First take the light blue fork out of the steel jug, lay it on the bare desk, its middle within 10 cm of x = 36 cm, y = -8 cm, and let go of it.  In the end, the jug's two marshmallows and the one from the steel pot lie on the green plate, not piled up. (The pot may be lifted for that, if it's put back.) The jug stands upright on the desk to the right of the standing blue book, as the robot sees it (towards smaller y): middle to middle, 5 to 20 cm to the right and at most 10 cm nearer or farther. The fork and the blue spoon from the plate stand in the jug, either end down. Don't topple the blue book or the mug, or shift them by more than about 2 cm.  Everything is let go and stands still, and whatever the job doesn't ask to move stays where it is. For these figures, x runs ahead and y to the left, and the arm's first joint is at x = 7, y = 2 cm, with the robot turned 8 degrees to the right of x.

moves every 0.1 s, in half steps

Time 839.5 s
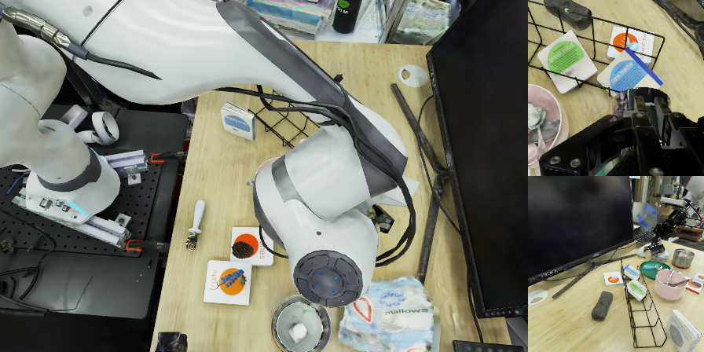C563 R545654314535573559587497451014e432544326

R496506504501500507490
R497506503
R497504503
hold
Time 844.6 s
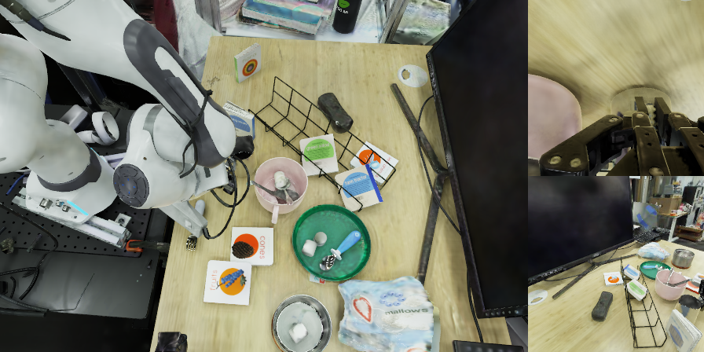C563 R476691347533581548419499558015e412535338

R490504496496500499531
R489502494494500500530
R490502493496500501520
R493500496499500501510
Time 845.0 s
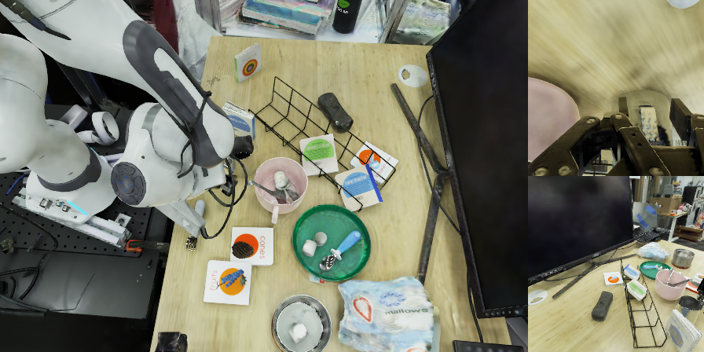C563 R474692346533582547418500558045e412535338

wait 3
R500496500
R500496500
R500496500
R500496500
hold
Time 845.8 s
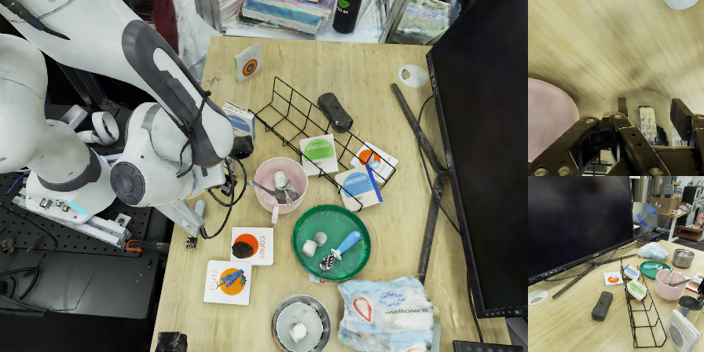C563 R474692346533582547418500558046e412534338

hold
hold
hold
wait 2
R494496489
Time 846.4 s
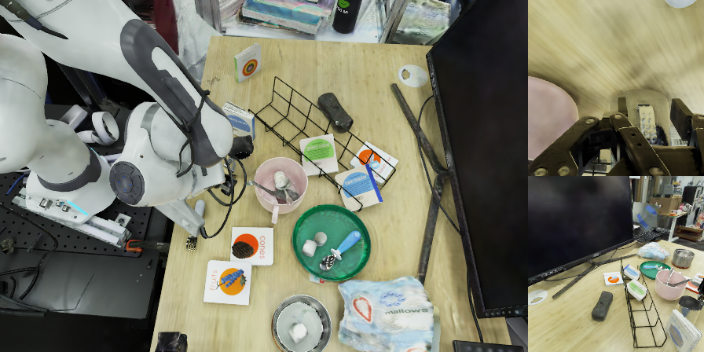C563 R474692346533582547418500557046e411534337

R488490479
R478478457497500503500
R473468440494498506500
R490462426484492518500
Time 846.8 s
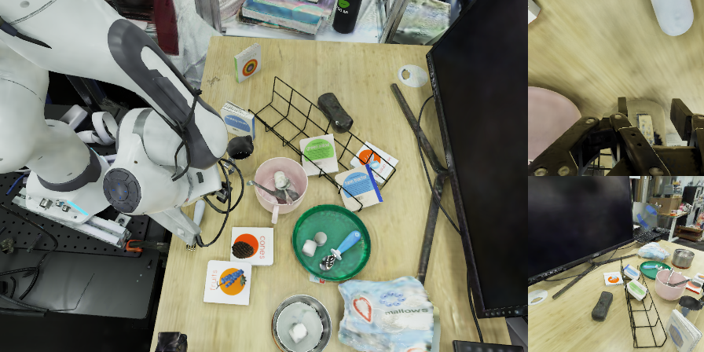C563 R471690339528585545416499555046e407533336

R510462418474484528500
R541468419458476543500
R563478416446468553500
R553490429431464556500e552508513
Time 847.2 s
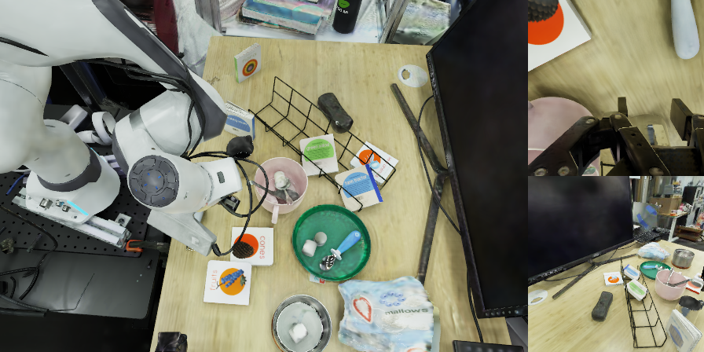C563 R474684328510594533411494545046e401532334

R536500440420458555500e562510518
R486512472407456545500e531504523
R439520498399452534500e502500528
R406522521395450521500e477496534
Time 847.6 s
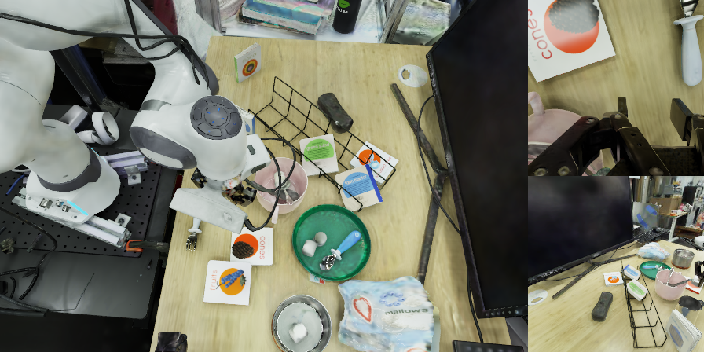C563 R475684325492600501405492531046e402532337

R381518538395448510500e456494540
R382512539408454503500e449494539
R392504535424460496500e446494536
R422496520446474494500e453496526
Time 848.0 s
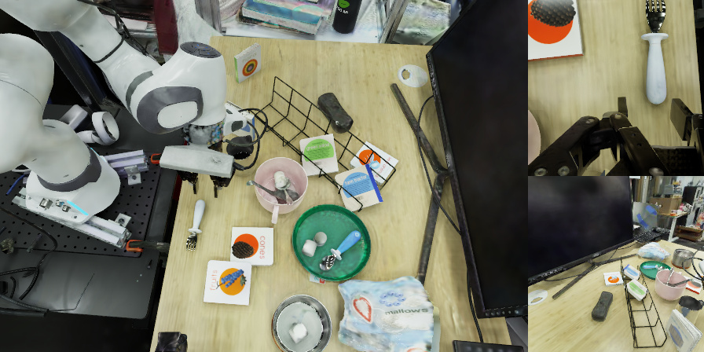C563 R462687331493593463401498513046e399532341

R453490504470488495500
R479490490484498498500
R492492486490500501500
R493496487493500504500
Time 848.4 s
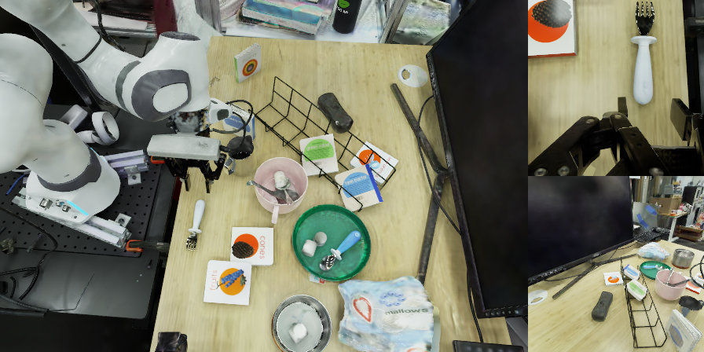C563 R459686332498590456400502509046e395532342

R490498490493502504500
R492500494496502504500
hold
hold
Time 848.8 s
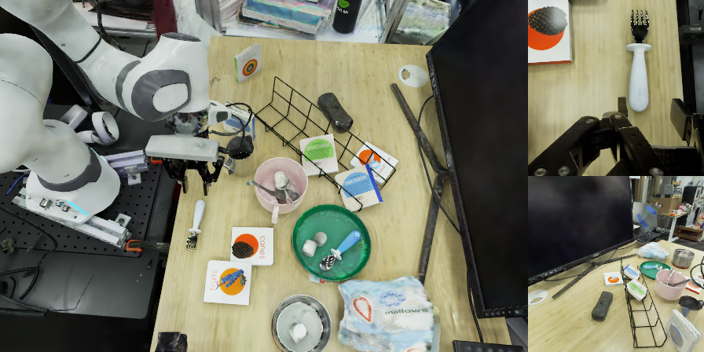C563 R458685330496589454400500509046e395532342

R501500504
R501502504
R501502504
R503502503
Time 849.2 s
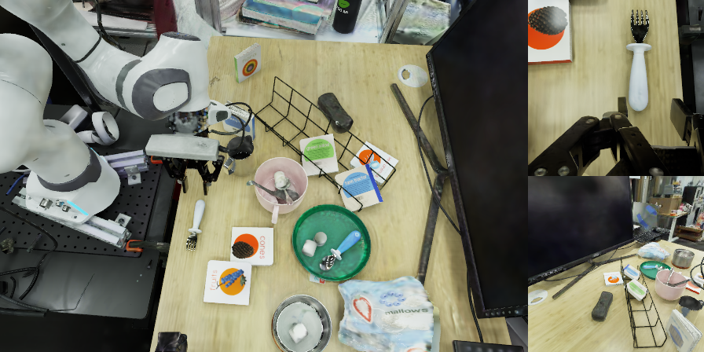C563 R458685331496588453400500509046e395532342

hold
hold
hold
R499504501
R497504503
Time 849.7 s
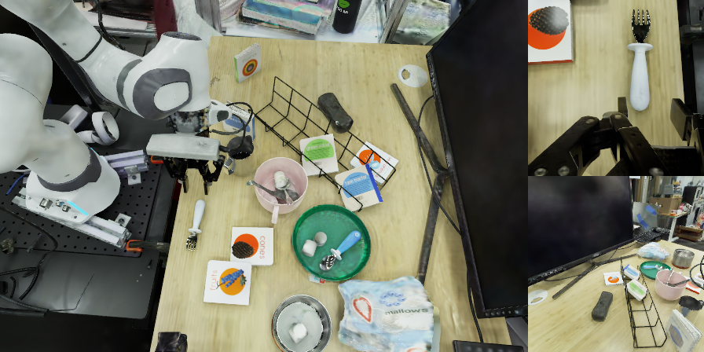C563 R458685331496588453400500509046e395532342

hold
hold
hold
hold
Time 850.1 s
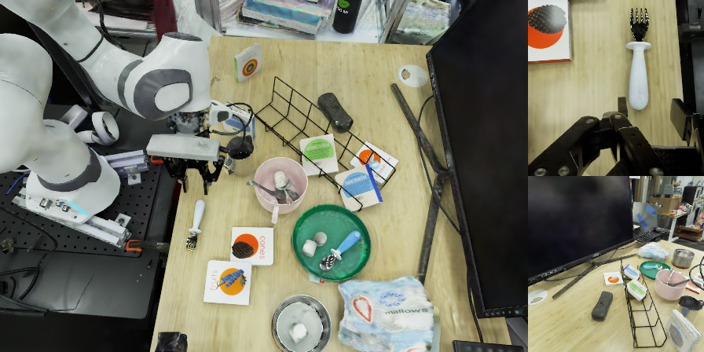C563 R458686331495588454400500510046e397532342

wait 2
R502516490
R500534480
R502548473
R505556470501498499500
R505554473
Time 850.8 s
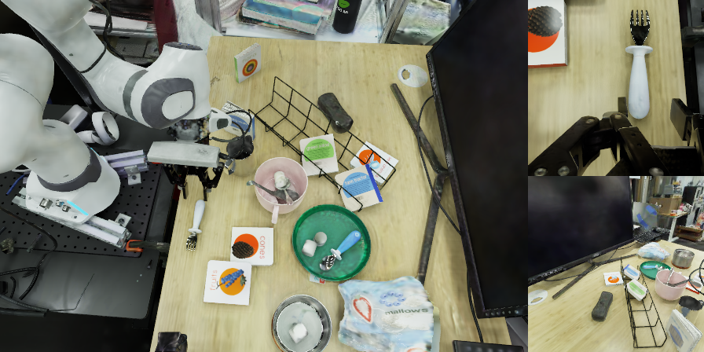C563 R457690328495587452400500509046e403533342

R506548477
R506540483
R506534486
R506524489
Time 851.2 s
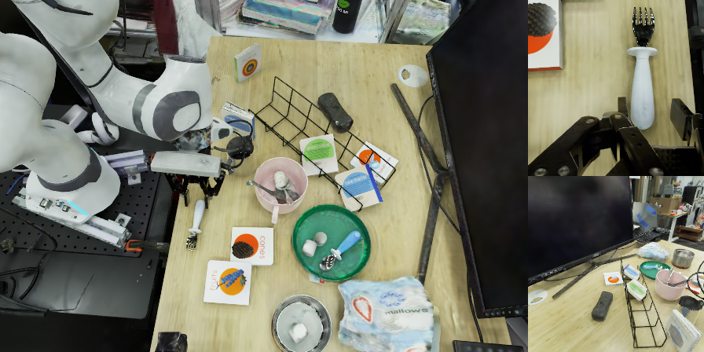C563 R457695326495587451400499510046e411534341

R504522490
R504522490
R503524489
R502522490
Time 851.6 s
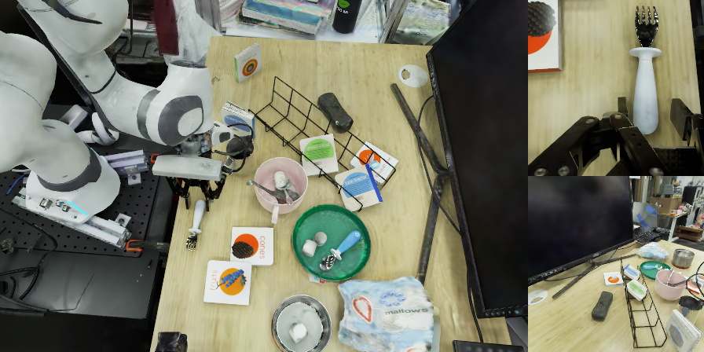C563 R458697325495587451400499509046e414535341

R500518492
R502514493
R501510496506498497500
R501508496506498497500
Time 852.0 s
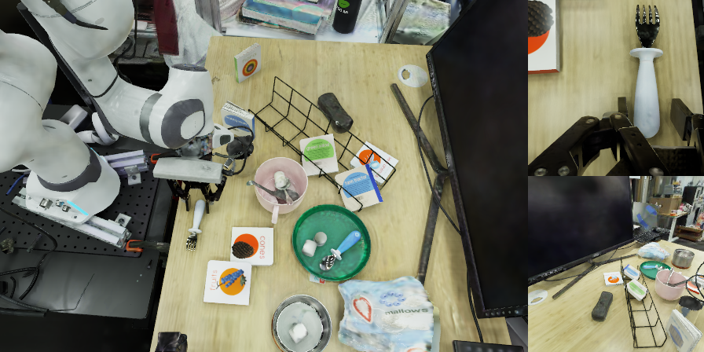C563 R458698324495587451400499510046e416536340

R501506496506498497500
R500506497506498497500
R500506497504500499460
R497504497503500500460
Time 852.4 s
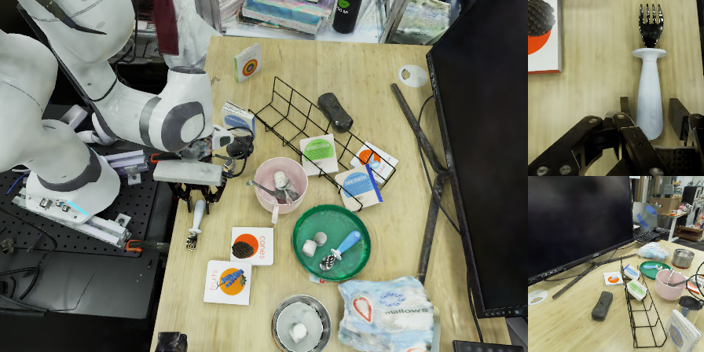C563 R458699324496588453400500509036e417536340

R497502500503500500460
R499500501500500500470
R499500501500500500477
R499500501500500500478
R499500501500500500478
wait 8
R499488501
R499478501
R509452497506502503490
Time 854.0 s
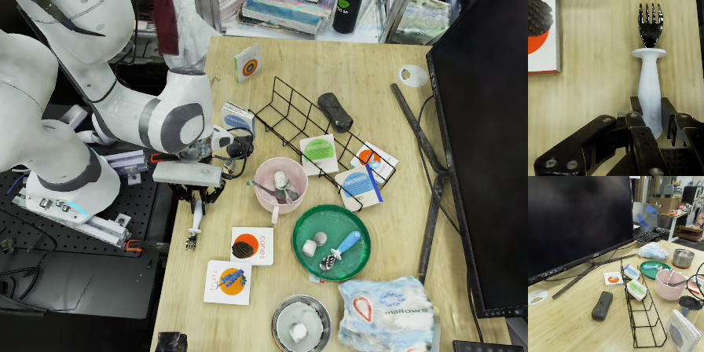C563 R458699324495588454400500510023e416536339

R520428492511506506490
R551410475527514513490
R573402457541520519490
R601412438558528528490
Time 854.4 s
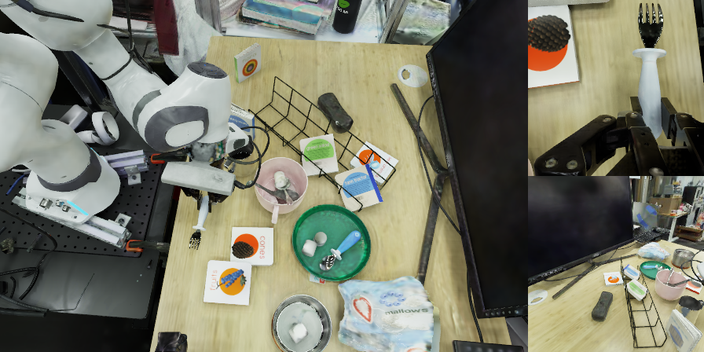C563 R465690321486593467402492520023e408534338

R624428430572536533490
R625438451580536528490e591526464
R625448476585536521490e611534462
R596448530579532501490
